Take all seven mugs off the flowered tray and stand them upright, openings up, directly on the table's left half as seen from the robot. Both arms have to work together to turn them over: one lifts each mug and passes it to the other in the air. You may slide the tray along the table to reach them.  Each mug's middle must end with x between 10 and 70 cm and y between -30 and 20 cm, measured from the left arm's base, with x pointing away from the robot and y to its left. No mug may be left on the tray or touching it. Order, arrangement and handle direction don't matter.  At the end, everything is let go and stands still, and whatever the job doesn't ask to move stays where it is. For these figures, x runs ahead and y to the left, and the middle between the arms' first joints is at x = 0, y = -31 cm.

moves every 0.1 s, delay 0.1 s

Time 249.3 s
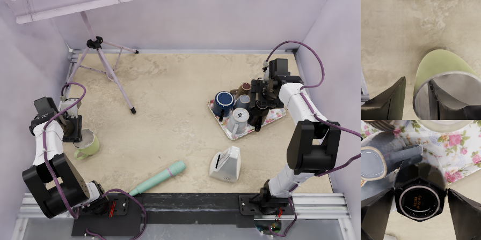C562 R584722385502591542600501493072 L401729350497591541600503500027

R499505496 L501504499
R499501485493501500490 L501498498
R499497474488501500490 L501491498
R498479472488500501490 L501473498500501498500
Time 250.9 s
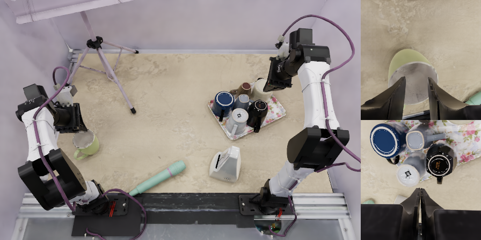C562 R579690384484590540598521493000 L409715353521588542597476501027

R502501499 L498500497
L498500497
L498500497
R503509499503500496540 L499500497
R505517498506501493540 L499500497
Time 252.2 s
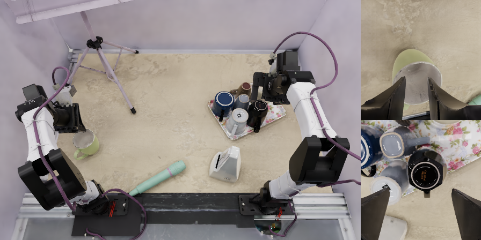C562 R582707382498588548599507492083 L409715353520589541598478501027

R505497504509500495500 L501500498
R505498503509500495500 L501500498
R504498502508500495500
R503495503507499496500
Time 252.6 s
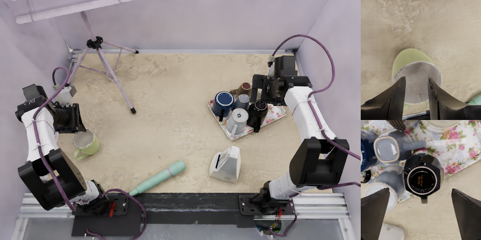C562 R582710382501586551600504491083 L409716353520589541598478501027

R503492503506499497500
R503490503506499498500
R502491501505499498500
R502492500504499498500
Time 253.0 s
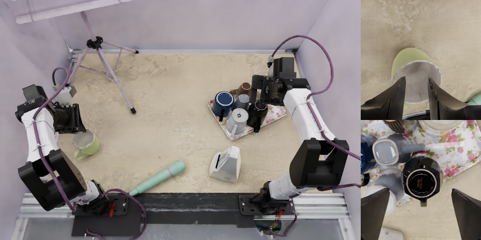C562 R582710383502585553600503491083 L409715353520589541598478501027

R502492499504499498500
R502492499503499498500
R501495500502499499500
R501498500
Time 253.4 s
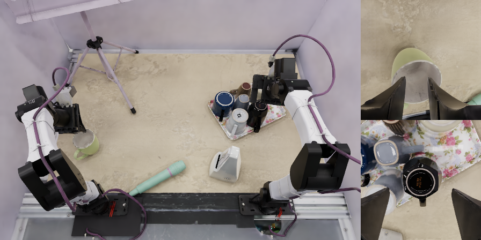C562 R583707383503583556600502491083 L409715353520589541598478501027

hold
hold
hold
hold
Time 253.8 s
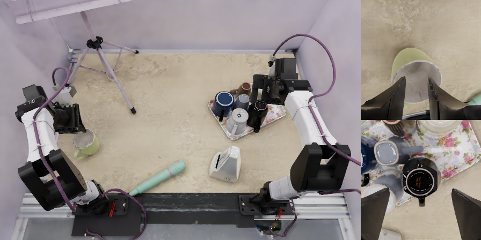C562 R583707383503583556600502492083 L409715353520589541598478501027

hold
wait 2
R499508500498499500500 L500494498500500500520
R499515500495497500500 L500488495500500500520
R499523500493497500500 L502474489500500497514
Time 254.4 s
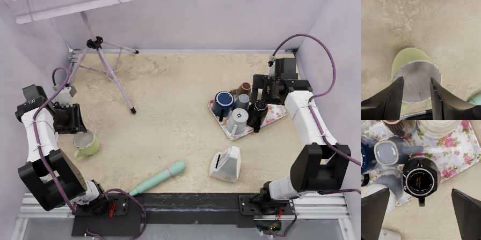C562 R583707383503583556600502492083 L409715352520589540597477501046

R499530500491497500500 L504461486501500495500
R499527499492498500500 L504459489502501495500
R499527499492499500500 L513462492503502491500
R499526499492499500500 L522468493501502488500
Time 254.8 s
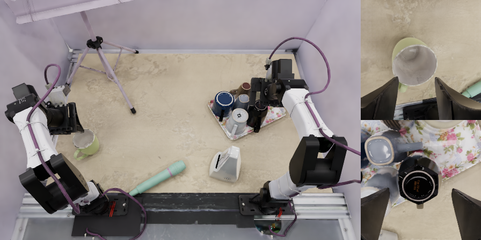C562 R583714383503587549600500494083 L408706348521589541597475503046

R499527500492499501500 L529477500501502485500
R498528499491499501500 L533483507501502484500
R498522499493499501500 L537489512501501483500
R499516499495500501500 L539491516501501482500
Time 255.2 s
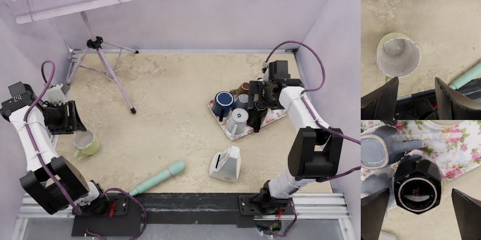C562 R583721383503590543600499494083 L415702347532586540594465502046

R499510499497500501460 L539493518501500482500
R499507499498500501460 L538495518500499481500
R499503488492500501460 L538497519500499481500
R499499476487500500460 L537499520500499481500
